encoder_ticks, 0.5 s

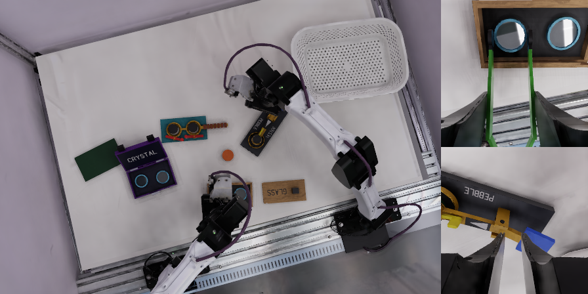R joints 27 131 119 -69 -8 -32, 405 -95 85, 9 18 -98, 86 -51 -2, 14. L joints -58 73 45 -48 -15 -42, 135 130 71, 34 -9 -94, -23 -97 1, 50. Camera 219 108 1322, 8 -2 -100, -26 -97 0
2354,3537,3405,1268,1959,1686,14,1391,2876,2555,1505,1882,1568,50

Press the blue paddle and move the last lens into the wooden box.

2433,3531,3432,1372,1866,1656,38,1391,2876,2555,1503,1882,1568,47
